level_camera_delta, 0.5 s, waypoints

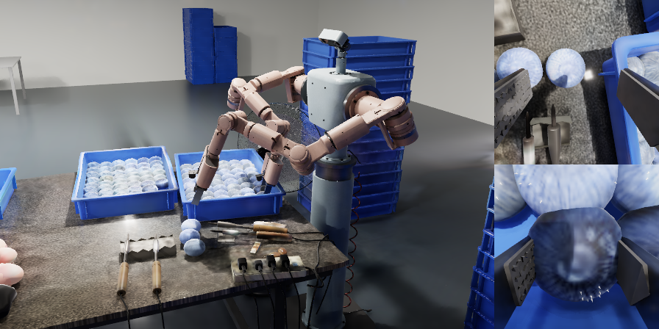R 72 823 1844, -25 97 -4, -18 0 98, 52. L -191 700 1579, -36 92 16, -2 -18 98, 73. Camera 864, 0 34 94, 100 0 0

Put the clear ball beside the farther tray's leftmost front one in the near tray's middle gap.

R501488498500501500518 L501503500500500500501
